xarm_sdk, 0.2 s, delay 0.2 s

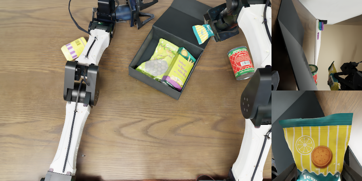R 507 -219 133, 29 12 -95, -85 -42 -32, 50. L 630 -32 82, 21 -97 -8, 3 -7 100, 86. Camera 22 39 913, 33 0 -94, -1 -100 0
right.set_servo_cartesian([507.5, -218.6, 133.1, -161.6, -1.0, -64.2])
right.set_gripper_position(475)
left.set_servo_cartesian([630.1, -31.5, 81.7, 94.4, 0.9, 12.4])
left.set_gripper_position(813)

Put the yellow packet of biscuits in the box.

right.set_servo_cartesian([477.9, -149.5, 129.9, -163.3, 1.1, -48.5])
right.set_gripper_position(459)
left.set_servo_cartesian([630.0, -32.5, 84.4, 94.3, 0.7, 12.3])
left.set_gripper_position(820)
